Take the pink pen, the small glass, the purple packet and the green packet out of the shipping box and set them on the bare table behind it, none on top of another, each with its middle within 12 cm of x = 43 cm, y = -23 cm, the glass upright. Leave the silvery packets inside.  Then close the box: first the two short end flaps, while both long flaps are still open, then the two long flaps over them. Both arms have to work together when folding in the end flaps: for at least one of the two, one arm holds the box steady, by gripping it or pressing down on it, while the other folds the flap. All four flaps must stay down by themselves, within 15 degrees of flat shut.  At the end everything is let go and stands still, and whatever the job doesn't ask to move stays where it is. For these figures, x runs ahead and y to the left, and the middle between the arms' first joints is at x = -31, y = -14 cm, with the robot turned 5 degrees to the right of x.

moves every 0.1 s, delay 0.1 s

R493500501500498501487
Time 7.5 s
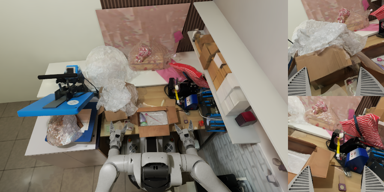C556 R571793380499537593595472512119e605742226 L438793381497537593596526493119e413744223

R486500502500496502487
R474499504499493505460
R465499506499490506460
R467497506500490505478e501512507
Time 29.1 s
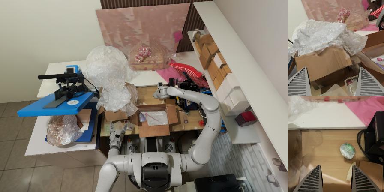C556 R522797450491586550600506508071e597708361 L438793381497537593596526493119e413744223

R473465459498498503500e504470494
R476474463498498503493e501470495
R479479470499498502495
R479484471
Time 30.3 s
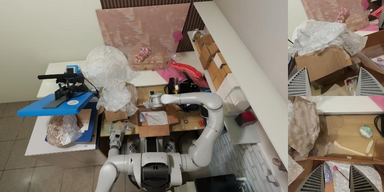C556 R501789418484589543598511514061e594693360 L438793381497537593596526493119e413744223

R488520485497499500500
R489522487497499500500
R488529486497499500500
R487534485497499501500
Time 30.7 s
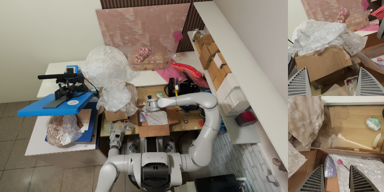C556 R496798412483590539598511516061e590695363 L438793381497537593596526493119e413744223

R490523490
R491520491498499500500
R491520491
R491520492498499500500
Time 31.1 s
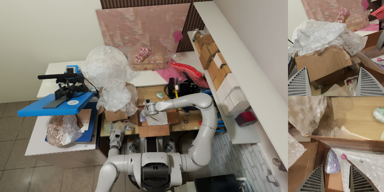C556 R493807408483591537598512517061e586699365 L438793381497537593596526493119e413744223

R492516493
R494513494
R495511495499499501500
R496507497
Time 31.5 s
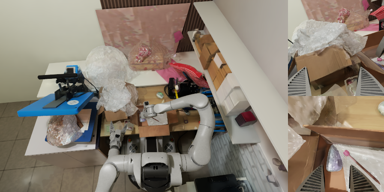C556 R491813406483592535598512518061e584702366 L438793381497537593596526493119e413744223

R497506498e496498501
R497506497e495498501
R496503498
R496504498
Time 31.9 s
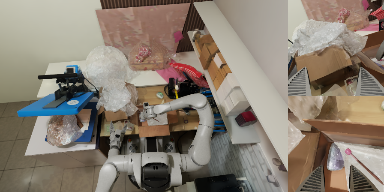C556 R490815405482592535597512519061e583703366 L438793381497537593596526493119e413744223

R497505497
R497506497498500500500
R497504498
R498503497
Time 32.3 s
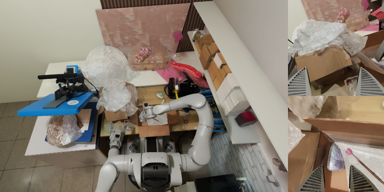C556 R490816405482592535598512519061e582703367 L438793381497537593596526493119e413744223

R498502496
R498502496
R498501497
R499500499
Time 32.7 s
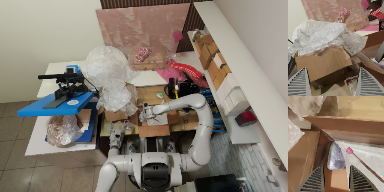C556 R489817405482592534598512519061e582704367 L438793381497537593596526493119e413744223

hold
hold
R498506501501500501500
R497512503
R496523506501500502500
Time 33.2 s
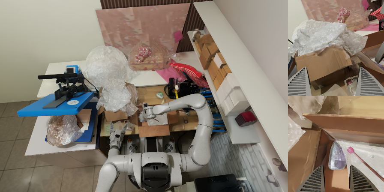C556 R489818404481592534597513519061e581705367 L438793381497537593596526493119e413744223

R496527508
R498521505501500501500
R499516505
R500516506502500499500
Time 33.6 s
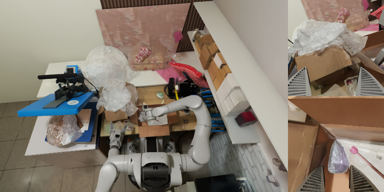C556 R487827406479592534597515519061e580710368 L438793381497537593596526493119e413744223

R500512505
R500510503501500498500
R501510505
R502511504
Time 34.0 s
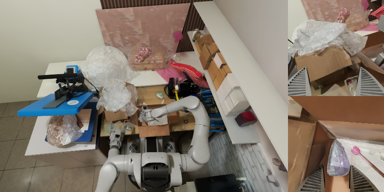C556 R486831407480592535597514519061e577713368 L438793381497537593596526493119e413744223

R502509503501500498500
R501506503
R501505503
R501506503
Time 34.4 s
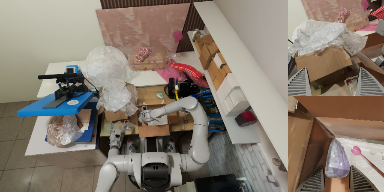C556 R486834407482592535597512519061e576715369 L438793381497537593596526493119e413744223

R501506503501500499500
R501506504
R501504503
R501502503
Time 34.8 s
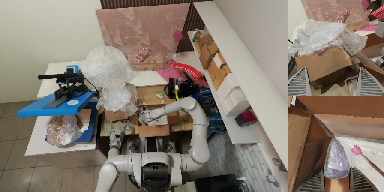C556 R486836407483592535598511519061e575716369 L438793381497537593596526493119e413744223

R501500503501500499495
R501500503501499499495
R502500503501500499492
R502500502501500500492
